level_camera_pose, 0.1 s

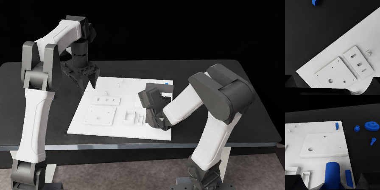R 54 733 856, 9 44 89, 99 3 -11, 29. L -205 651 928, -9 99 8, 71 1 71, 50. Camera 776, 0 59 81, 100 0 0
R513683464509544589599503489029 L449663482491599508571501571050

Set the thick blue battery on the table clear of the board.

R506677466496537593600508501000
